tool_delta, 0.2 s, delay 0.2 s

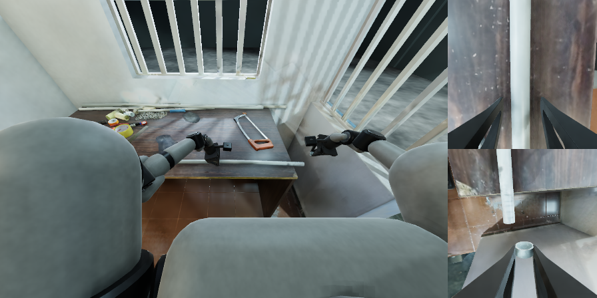R 454 525 482, -17 95 27, 9 -26 96, 20. L -34 604 494, 34 94 0, -2 1 -100, 44. Base. Camera 622, 0 72 70, 100 0 0

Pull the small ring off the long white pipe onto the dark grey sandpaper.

R586490523507498512480 L512499451501500500506 B500500500
